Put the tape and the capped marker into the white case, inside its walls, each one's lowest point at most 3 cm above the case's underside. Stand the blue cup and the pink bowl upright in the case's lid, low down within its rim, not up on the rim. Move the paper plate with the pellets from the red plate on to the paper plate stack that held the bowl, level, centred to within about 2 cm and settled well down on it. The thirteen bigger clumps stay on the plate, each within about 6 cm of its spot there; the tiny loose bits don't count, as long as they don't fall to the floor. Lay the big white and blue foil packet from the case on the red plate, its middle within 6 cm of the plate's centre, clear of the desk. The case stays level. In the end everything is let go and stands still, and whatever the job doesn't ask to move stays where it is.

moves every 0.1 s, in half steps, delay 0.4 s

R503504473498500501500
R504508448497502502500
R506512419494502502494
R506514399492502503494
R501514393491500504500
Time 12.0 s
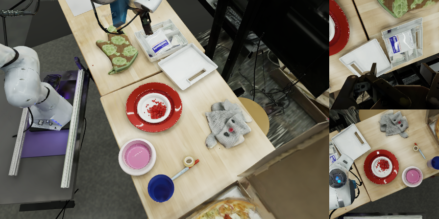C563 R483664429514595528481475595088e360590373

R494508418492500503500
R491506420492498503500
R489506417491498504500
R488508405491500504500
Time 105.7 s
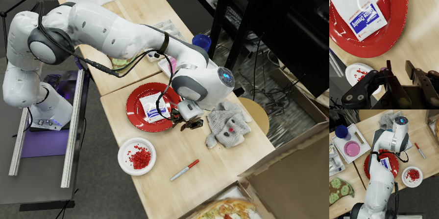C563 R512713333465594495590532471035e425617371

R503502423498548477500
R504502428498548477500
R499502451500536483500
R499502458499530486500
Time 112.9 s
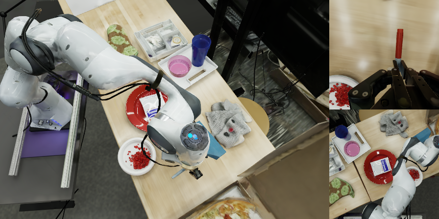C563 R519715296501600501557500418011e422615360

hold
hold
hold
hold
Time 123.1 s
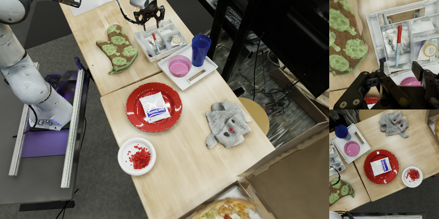C563 R482695457501600501596499527060e388595389

hold
hold
hold
hold
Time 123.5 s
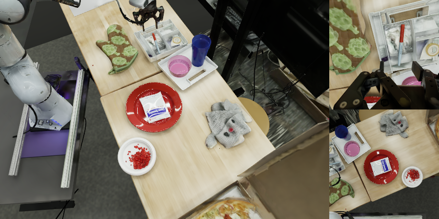C563 R481694456500600500596500527060e387595389

hold
hold
hold
hold
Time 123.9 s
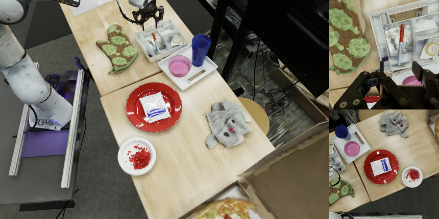C563 R481694456500600500597500526060e387595388

hold
hold
hold
hold
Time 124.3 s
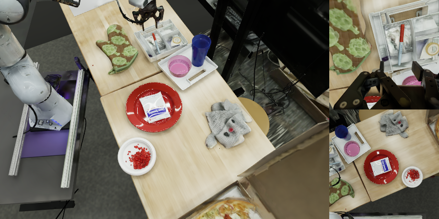C563 R481694456500600500597500526060e387595388

hold
hold
hold
hold
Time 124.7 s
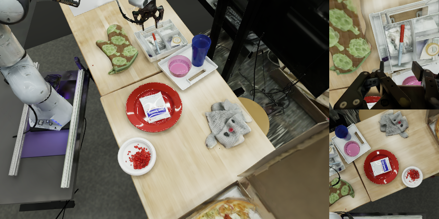C563 R480694457500600500597500526060e387595388

done
